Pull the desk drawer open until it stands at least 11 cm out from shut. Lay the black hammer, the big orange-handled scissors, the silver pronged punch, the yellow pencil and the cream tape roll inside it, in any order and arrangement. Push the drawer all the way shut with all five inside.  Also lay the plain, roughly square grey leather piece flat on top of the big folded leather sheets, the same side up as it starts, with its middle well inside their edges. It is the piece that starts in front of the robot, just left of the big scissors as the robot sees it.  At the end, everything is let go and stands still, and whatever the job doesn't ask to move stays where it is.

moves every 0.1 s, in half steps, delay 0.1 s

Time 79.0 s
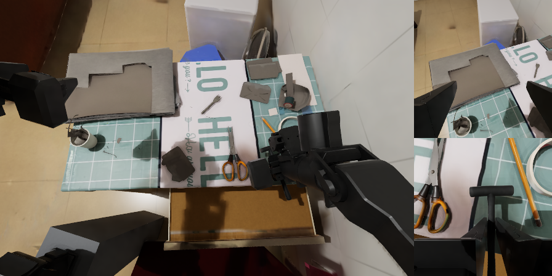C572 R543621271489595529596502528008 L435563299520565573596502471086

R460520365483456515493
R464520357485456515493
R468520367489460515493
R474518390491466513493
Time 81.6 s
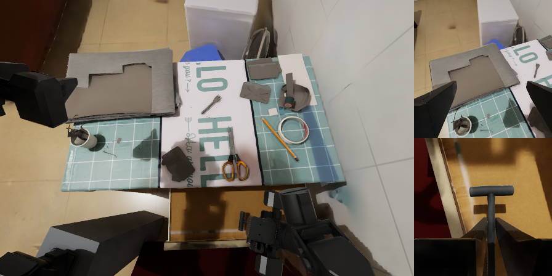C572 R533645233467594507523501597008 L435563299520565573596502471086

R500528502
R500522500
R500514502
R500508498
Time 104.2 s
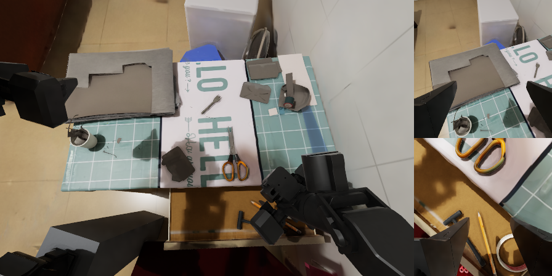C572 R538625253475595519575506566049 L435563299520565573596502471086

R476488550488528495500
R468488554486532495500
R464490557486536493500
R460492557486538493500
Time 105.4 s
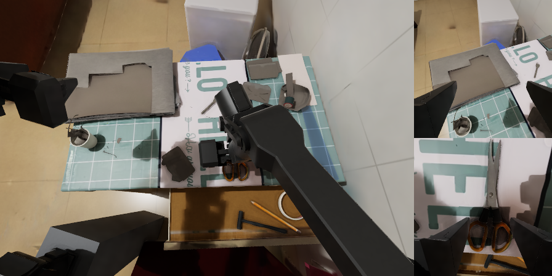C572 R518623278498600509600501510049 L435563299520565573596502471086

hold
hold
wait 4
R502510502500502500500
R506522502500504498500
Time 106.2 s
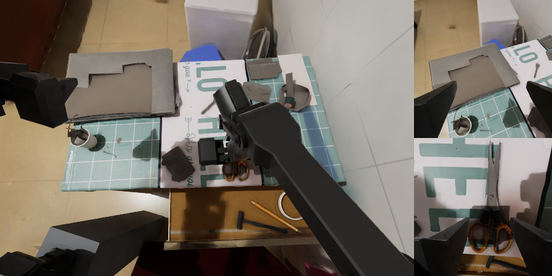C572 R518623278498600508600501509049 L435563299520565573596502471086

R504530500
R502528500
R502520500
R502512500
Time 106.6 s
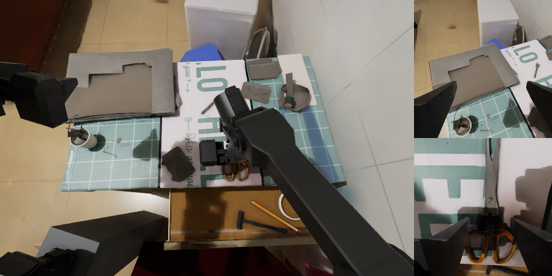C572 R518628279499600508600500507049 L435563299520565573596502471086

R502506500
R500506500
R502506500500500500460
R500502500500500500460
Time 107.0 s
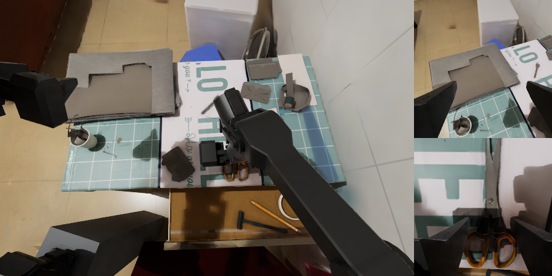C572 R518629279499600508600500507042 L435563299520565573596502471086

R502502498498500500465
R500500500500500500477
R500500500500500500477
R502500500500502500477
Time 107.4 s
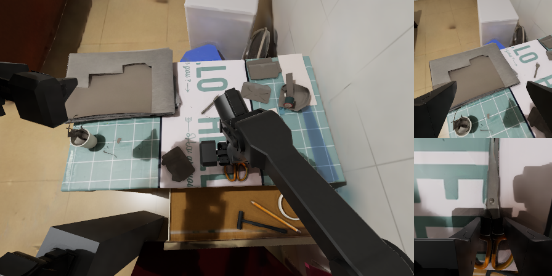C572 R518630279499600508600500507023 L435563299520565573596502471086

R495464486500492500490
R488428469500484500490
R478418448502472500490
R473434434502464498490
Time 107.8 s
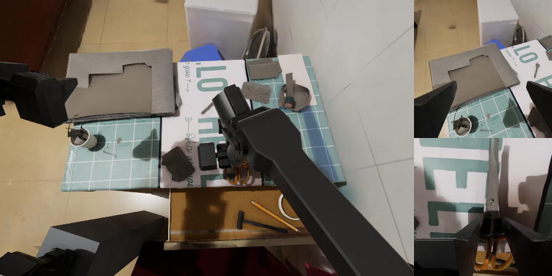C572 R517621275499600509599500514023 L435563299520565573596502471086

R467444425500462498490
R468442423500462498490
R469438426500462498490
R469440426500460498490
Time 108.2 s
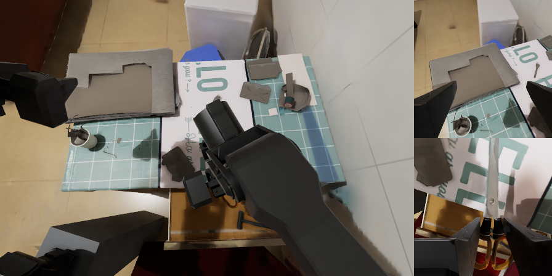C572 R511608260498600509592499539023 L435563299520565573596502471086

R471440426500460498490
R471440426502460498490
R483464455500476500490
R493488485500492500490
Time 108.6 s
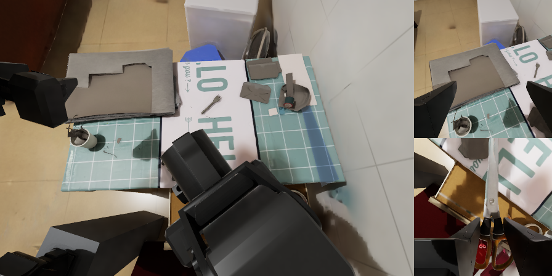C572 R505597246496600508578498562023 L435563299520565573596502471086

hold
hold
hold
hold
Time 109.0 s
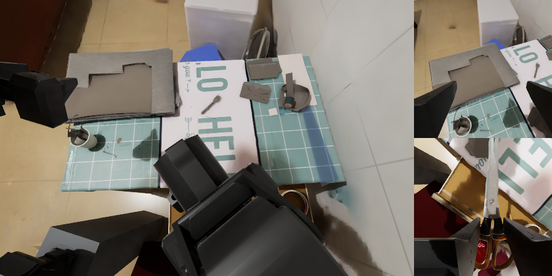C572 R505596245496600508577498564023 L435563299520565573596502471086

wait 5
R498506500500498500490
R490528501500488500490
R480560501500472498490
R474588500500458498490
R472608494502450498490
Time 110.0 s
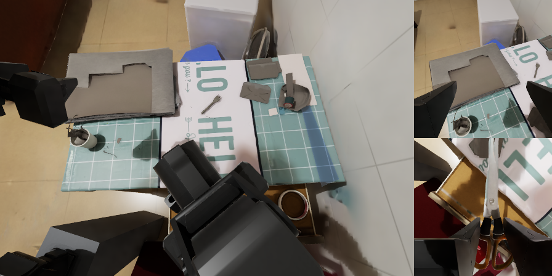C572 R503604246495600508569497572023 L435563299520565573596502471086

R473622484502446496490
R480626476502442496490
R486624467502440496490
R495616460502442498490
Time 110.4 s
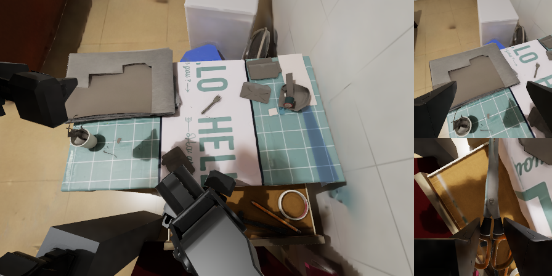C572 R498628242494600507537495593023 L435563299520565573596502471086

R503602458502448498490
R509584459502454498490
R509562467502464498490
R506536478502478500490
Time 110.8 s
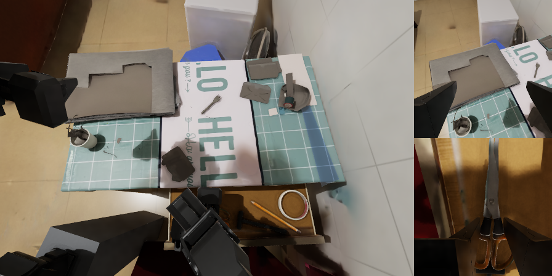C572 R499646234492599507503494600023 L435563299520565573596502471086

R503514490500492500490
R502504496
hold
hold
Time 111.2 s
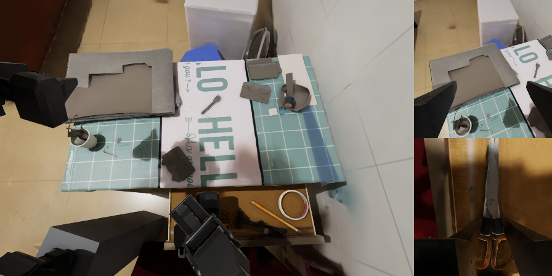C572 R499649232491599506497493600023 L435563299520565573596502471086

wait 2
R502508500
R500512500
R500508502502500500517
R500504500502500500517
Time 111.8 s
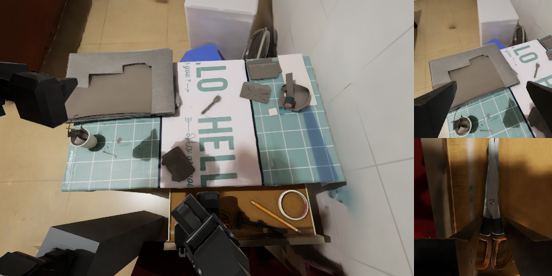C572 R500651232491599506497494600024 L435563299520565573596502471086

R500500500500500500516
hold
hold
hold
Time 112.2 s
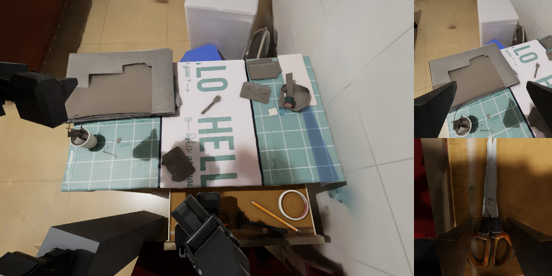C572 R500651232491599506497493600039 L435563299520565573596502471086

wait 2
R508460497502506500500
R517422491502510500500
R513440493500508500500
R506482496
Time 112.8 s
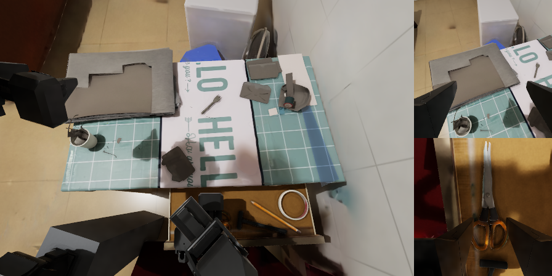C572 R501642231491599507501493600039 L435563299520565573596502471086

hold
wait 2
R502500498500502500500
R510500495502510500500
R519500491502520502500
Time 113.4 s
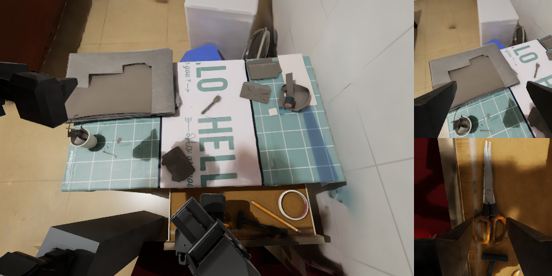C572 R502641231491599507502493600039 L435563299520565573596502471086

R529498488504530502500
R537498485506538502500
R544498479508546505500
R548500477508552507500
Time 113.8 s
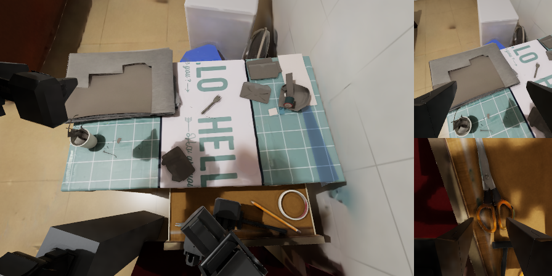C572 R508641228492599513524490596039 L435563299520565573596502471086

R554502474508556507500
R556504472509560509500
R556506470509560511500
R558510470509562513500
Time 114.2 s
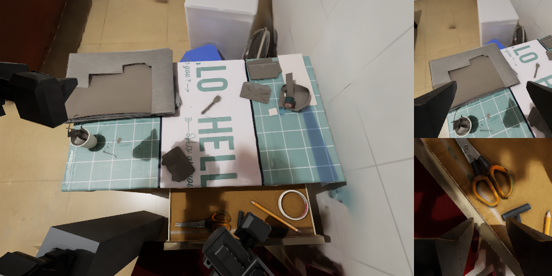C572 R518641223494598521560487579039 L435563299520565573596502471086

R558512470511560513500
R554512470511558513500
R550512472511554515500
R546514473509548515500
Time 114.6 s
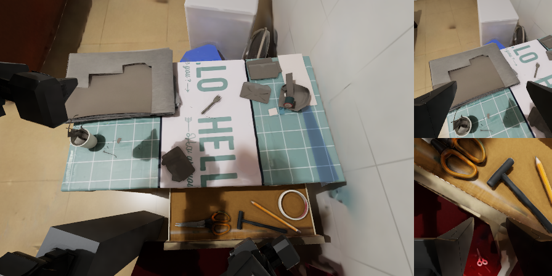C572 R530643217497595530587488547039 L435563299520565573596502471086

R542514477507542513500
R534512480507534511500
R523508486505526508500
R513504493504516506500
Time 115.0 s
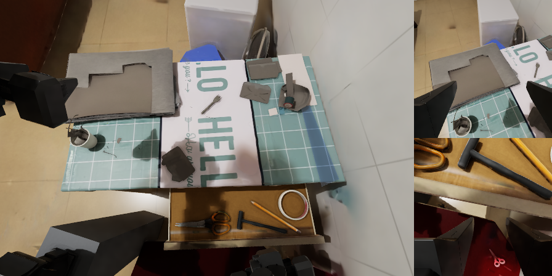C572 R537646213498593535598494521039 L435563299520565573596502471086

R504502496502506502500
hold
hold
hold
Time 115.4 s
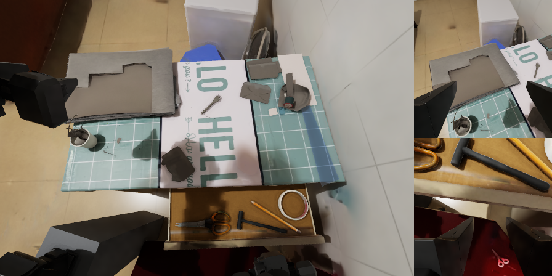C572 R538646212499593537598495517039 L435563299520565573596502471086

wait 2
L506502504
L519508517498504500500
L540516535496510502500
L562528551494514502500
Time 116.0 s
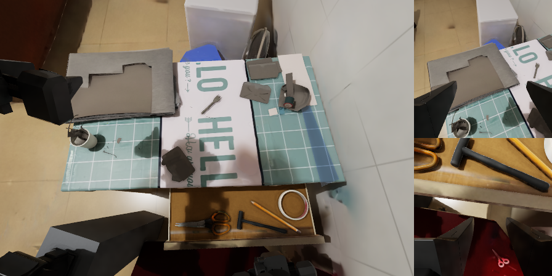C572 R538646212499593537598495517039 L437564301521566572595502470086

L582544562492516503500
L601558566490520503500
L615574567490522503500
L626586561490524503500
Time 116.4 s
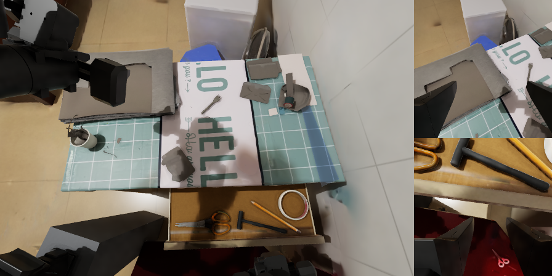C572 R538646212498593537599495517039 L455574313528571565591502459086

L633600552490524505500
L636612538490524505500
L631618524490522505500
L620620511492520505500
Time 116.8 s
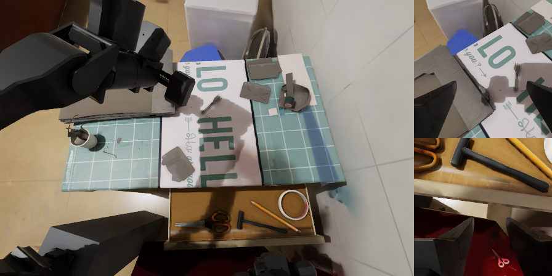C572 R538646212499593537599495517039 L481596322535577554583501444086

L604608502494518506500
L585592494494516504500
L561572492496512504500
L536544495498506502500
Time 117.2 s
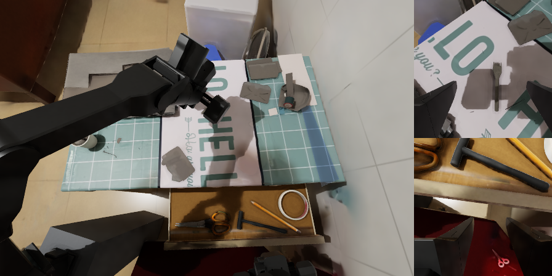C572 R538646212499593537599495517039 L500617322538581545576501435086

L514518497
hold
hold
hold
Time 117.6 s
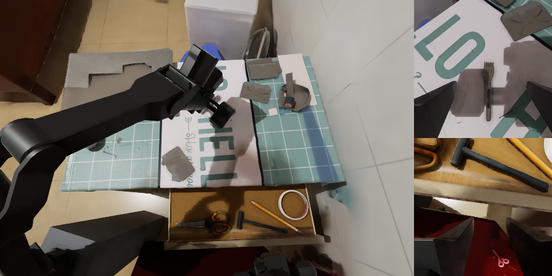C572 R538646212499593537599495517039 L504621321539581544574501433086

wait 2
L500510502500502500460
L498524502500504500460
L498530502498502500460
L498530500498502502482
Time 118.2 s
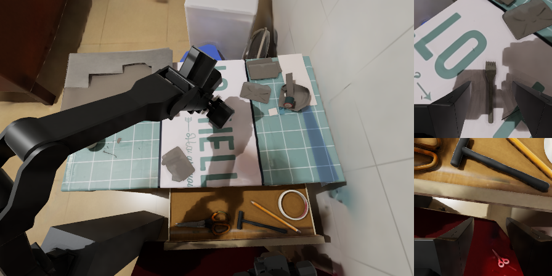C572 R538646212499593537599495517039 L503624321539581544574501432039

L502516498
L498512500
L500508500
L500508500
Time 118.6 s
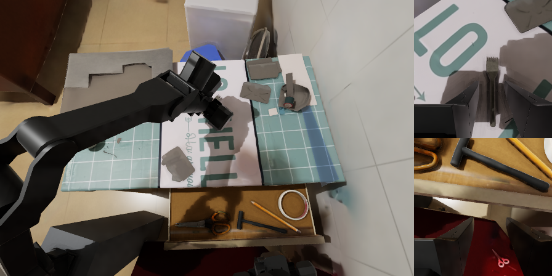C572 R538646212499593537599495517039 L503627322539581543573501432031

L500508500
L500506500500500500469
L500502500500500500469
L498502500500500500483
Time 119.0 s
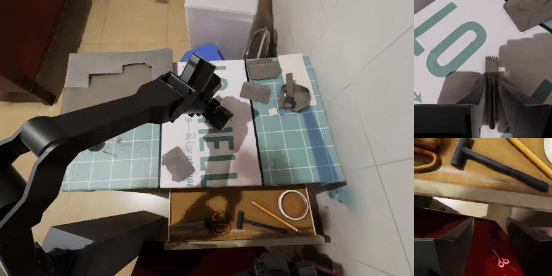C572 R538646212499593537599495517039 L503628321540581543573500432011

hold
hold
hold
L495466486502504504496
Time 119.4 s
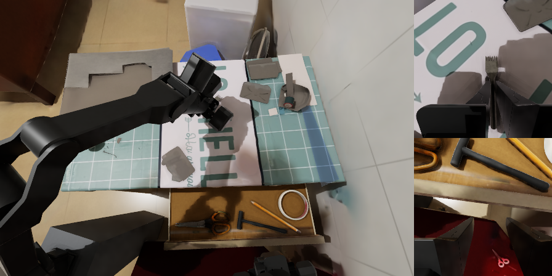C572 R538646212499593537599495517039 L503628321540581543573500432004

L492432473503510508496
L495446482504508506496
L500478494
hold
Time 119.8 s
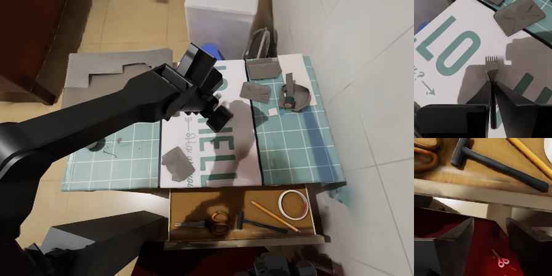C572 R538646212499593537599495517039 L503619318539582542569504428004

hold
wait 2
L505500492
L508500471500502502496
L516502441502504504496
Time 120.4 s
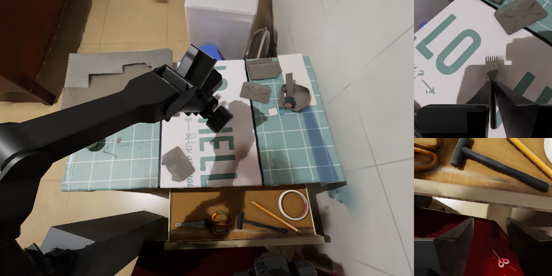C572 R538646212499593537599495517039 L502620317538582542570504428004

L521500411502506504496
L516504387502508504496
L508508370504508506496
L496512359506508506496
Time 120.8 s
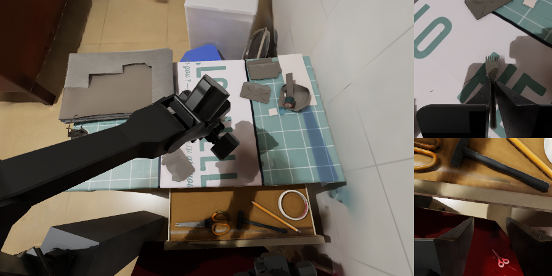C572 R538646212499593537599495517039 L506620298537583541566508425004

L487512355506510506496
L473518356506512504496
L458520365508512505496
L447524376508510505496
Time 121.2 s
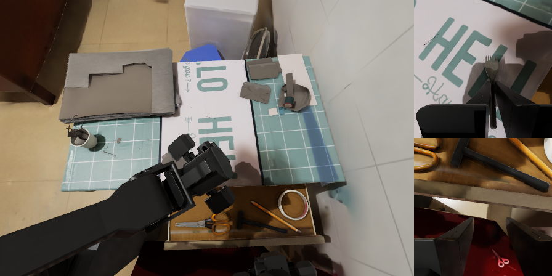C572 R538646212499593537599495517039 L502622269537582542559514421004

L444522394508510503496
L442522413508508501496
L449518434506508500496
L459516453504506500496
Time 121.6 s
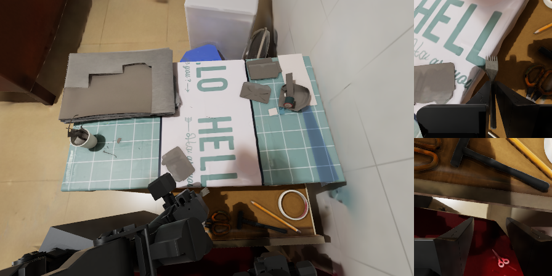C572 R538646212499593537599495517039 L491626249539581545554520418004

L476510474
L491504489
hold
hold
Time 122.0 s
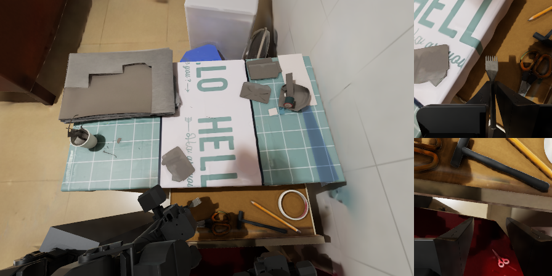C572 R538646212499593537599495517039 L486627245540580545552521417004

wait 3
L500512500
L500524500
L498530500
L500528500
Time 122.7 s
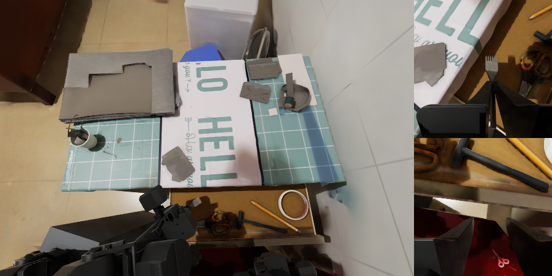C572 R538646212498593537599495517039 L487630245540580545552520417004

L500530500
L500530500
L498530500
L500530500
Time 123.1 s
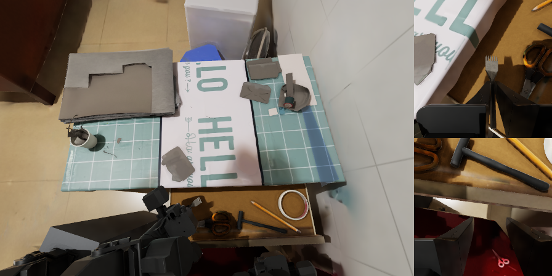C572 R538646212498593537599495516039 L487636245540580545552520417004

L500530500
L500530500
L500530500
L500530500
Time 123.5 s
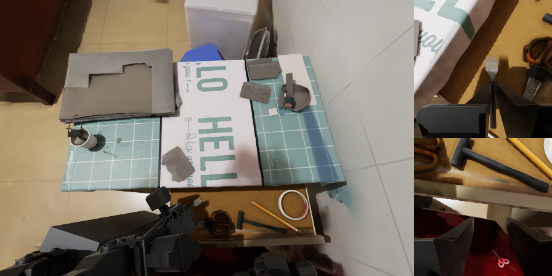C572 R538646212498593537599495516039 L487641245540580545552520417004

L498530502
L498530500
L498522500
L500514500
